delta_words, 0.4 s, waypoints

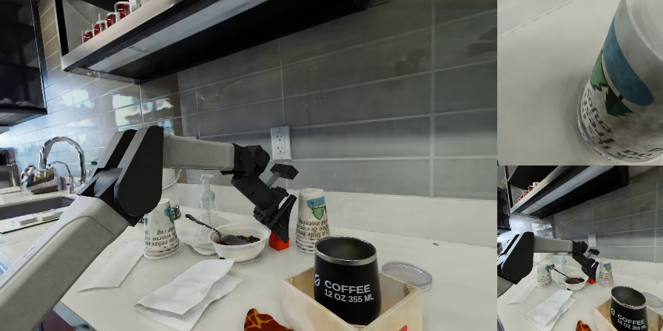R 65 243 612, 64 73 23, 34 0 -94, 41. Camera 272, -1 9 100, 100 7 0

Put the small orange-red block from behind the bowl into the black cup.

R up 4 tipaway 0 close 15
